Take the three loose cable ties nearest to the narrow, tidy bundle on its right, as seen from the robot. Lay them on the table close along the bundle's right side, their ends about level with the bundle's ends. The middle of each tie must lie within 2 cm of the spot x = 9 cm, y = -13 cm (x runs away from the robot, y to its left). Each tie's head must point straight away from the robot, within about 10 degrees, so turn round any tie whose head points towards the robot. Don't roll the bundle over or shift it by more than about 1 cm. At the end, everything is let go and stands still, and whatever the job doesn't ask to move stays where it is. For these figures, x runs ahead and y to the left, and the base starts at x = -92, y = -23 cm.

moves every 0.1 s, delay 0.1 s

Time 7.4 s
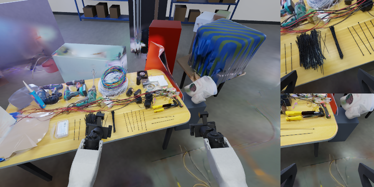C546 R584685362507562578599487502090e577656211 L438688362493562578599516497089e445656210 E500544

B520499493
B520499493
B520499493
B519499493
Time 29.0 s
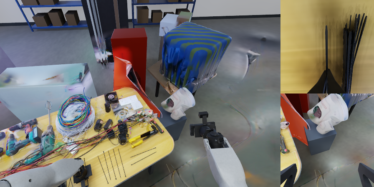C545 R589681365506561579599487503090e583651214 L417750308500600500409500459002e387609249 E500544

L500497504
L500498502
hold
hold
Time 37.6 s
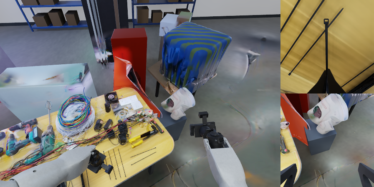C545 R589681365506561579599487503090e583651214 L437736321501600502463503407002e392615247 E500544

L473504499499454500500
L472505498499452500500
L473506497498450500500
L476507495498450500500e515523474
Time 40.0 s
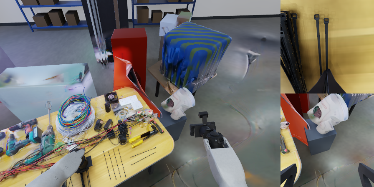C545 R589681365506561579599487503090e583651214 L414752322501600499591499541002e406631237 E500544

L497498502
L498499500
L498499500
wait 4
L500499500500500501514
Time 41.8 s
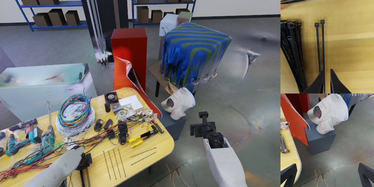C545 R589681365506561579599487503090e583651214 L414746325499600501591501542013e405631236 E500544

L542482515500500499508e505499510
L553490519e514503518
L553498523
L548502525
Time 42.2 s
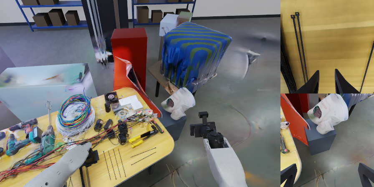C545 R589681365506561579599487503090e583651214 L427741329497600499591503542023e407631239 E500544

L536510517
L527516510
L516517504e515501516
L509514503e509498514
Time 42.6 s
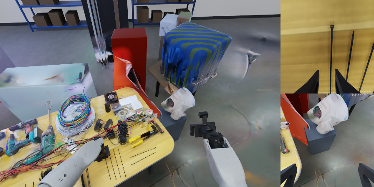C545 R589681365506561579599487503090e583651214 L441745335499600501591501542023e416634246 E500544

L501507505
L497501508
L500500503
hold
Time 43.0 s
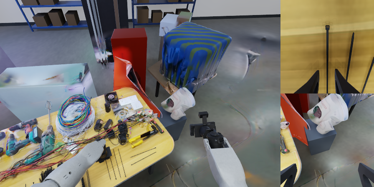C545 R589681365506561579599487503090e583651214 L441749336498600500591501542023e419634249 E500544

hold
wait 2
L500501500500500499495
L501503500500500498495
L500504499499500499495
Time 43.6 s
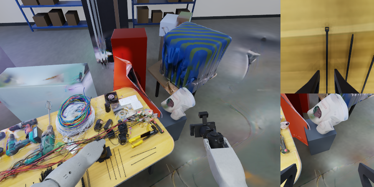C545 R589681365506561579599487503090e583651214 L441749336500600501591500542020e419634249 E500544

L501504499
L503502501
L503501502e498495506
L502500501e497495506
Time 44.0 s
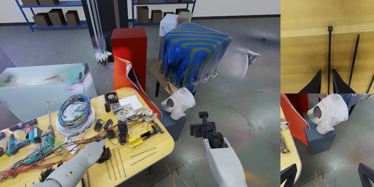C545 R589681365506561579599487503090e583651214 L441752335500600500591501542017e420634250 E500544

L500498504
L498500502
L500502500
hold
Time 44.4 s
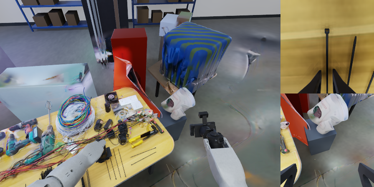C545 R589681365506561579599487503090e583651214 L441752336500600500591500542016e419633252 E500544

L502501501
L503502500
L500500500
L500500500500500500500
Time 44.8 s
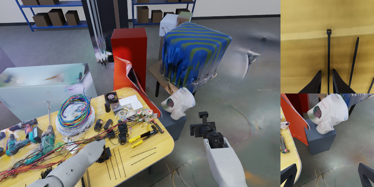C545 R589681365506561579599487503090e583651214 L441752336500600499591501542016e420633252 E500544

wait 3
L500501499
L500501500500500500495
L500501500500500500495
L501501500500500500495
L501501499500500500495
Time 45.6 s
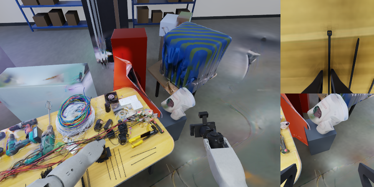C545 R589681365506561579599487503090e583651214 L440752337499600499591501541011e420633252 E500544

L502501500500500500495
L503501500501500499495
L504501501
L505501501
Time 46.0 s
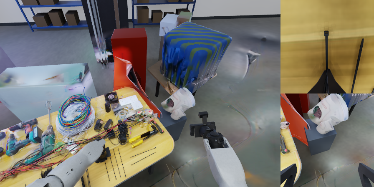C545 R589681365506561579599487503090e583651214 L439752336498600498591503541001e420633252 E500544

L505501501
L505501501
L505495501501499498509
L505490501
L503482499
L500476500
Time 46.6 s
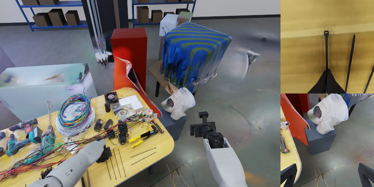C545 R589681365506561579599487503090e583651214 L442750336500600499591500541002e418633251 E500544

L495475501e477489497
L495477500e478488499
L495486501
L497493504
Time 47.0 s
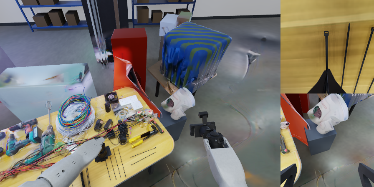C545 R589681365506561579599487503090e583651214 L442743335500600498591500541002e412630249 E500544

L499497503
L501498501
L501498501
L501498501
L501498500
L501498501
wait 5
L494497498501500500500
L488495496
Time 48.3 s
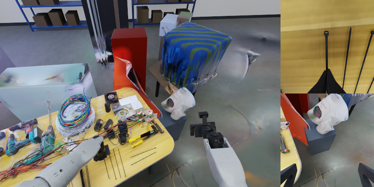C545 R589681365506561579599487503090e583651214 L441741336500600499591500542002e410629249 E500544

L476496492
L463498488
L454503484
L452505483e476485492
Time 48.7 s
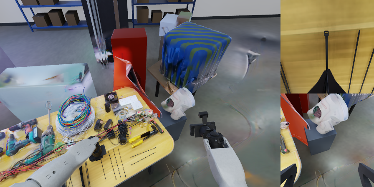C545 R589681365506561579599487503090e583651214 L433739334501600501591499542002e405627247 E500544

L458509485e482487495
L459511487
L470513493
L479515494
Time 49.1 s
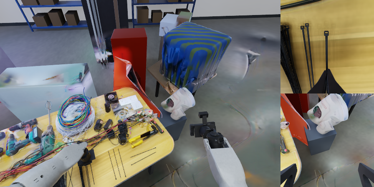C545 R589681365506561579599487503090e583651214 L417744329500600500591500542002e399624244 E500544

L491515495
L498513497
L500508499
L501504500
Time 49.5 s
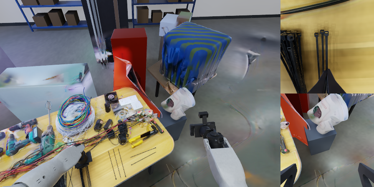C545 R589681365506561579599487503090e583651214 L413749327500600500591500542002e401625245 E500544

L499503499
L498504498
L499503498e499496504
Le498496503
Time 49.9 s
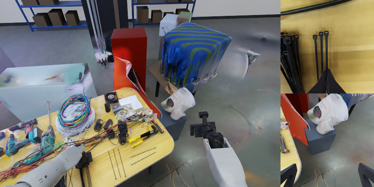C545 R589681365506561579599487503090e583651214 L413751327500600500591500542002e402625246 E500544

L499498502
L498497503
L499498501
hold
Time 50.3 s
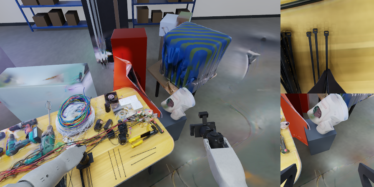C545 R589681365506561579599487503090e583651214 L415751327500600499591500541002e402625247 E500544

hold
hold
hold
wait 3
L500500500501500501514
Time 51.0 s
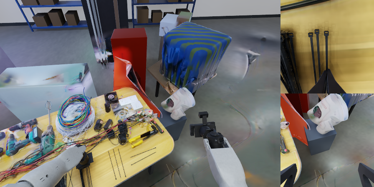C545 R589681365506561579599487503090e583651214 L414751327500600499591500542002e402625247 E500544

L500499500501500501508
hold
hold
hold
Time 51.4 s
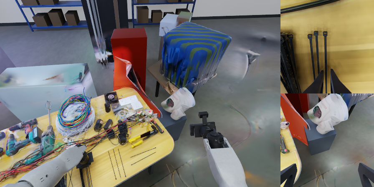C545 R589681365506561579599487503090e583651214 L414751328500600501591500542010e402625247 E500544

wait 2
L500493500
L500486500
L499474500
L497466500
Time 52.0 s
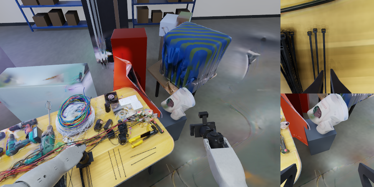C545 R589681365506561579599487503090e583651214 L415747328500600501591500541010e399623245 E500544

L497461500500500500540
L496459499500500500540
L498462499500500500529
L498466498500501500510
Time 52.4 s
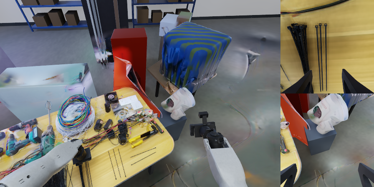C545 R589681365506561579599487503090e583651214 L415732328500600501591500542047e391617242 E500544

L498476498
L499483498
L499491499e493491502
L500497499e496494503
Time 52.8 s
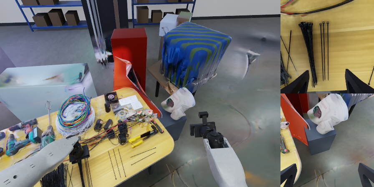C545 R589681365506561579599487503090e583651214 L414724327499600501591500541053e385612239 E500544

hold
L500496504
L501497503
hold
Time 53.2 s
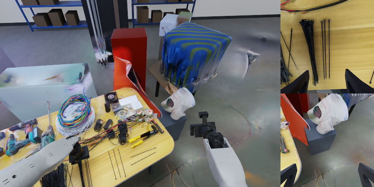C545 R589681365506561579599487503090e583651214 L414723327499600500591501541053e385611240 E500544

hold
hold
hold
hold
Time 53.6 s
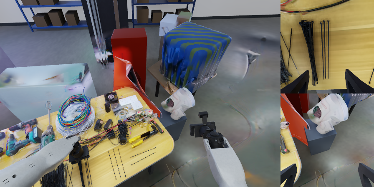C545 R589681365506561579599487503090e583651214 L414723327499600500591501541053e385611240 E500544

hold
hold
hold
hold
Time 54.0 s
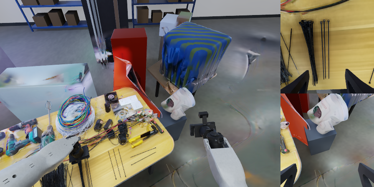C545 R589681365506561579599487503090e583651214 L414723327499600500591501541053e385611240 E500544

hold
hold
hold
hold
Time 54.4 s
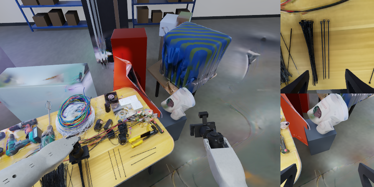C545 R589681365506561579599487503090e583651214 L414723327499600500591501541053e385611240 E500544

done
